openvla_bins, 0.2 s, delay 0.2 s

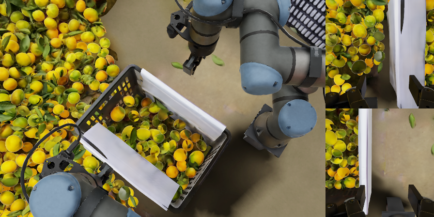R 107 -140 798, 1 28 96, 58 -78 22, 61. L -178 211 690, -4 24 97, 63 -75 21, 62. Camera 1215, 0 -27 -96

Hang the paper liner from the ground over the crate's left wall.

135 116 121 128 128 128 179 120 136 117 128 128 128 180
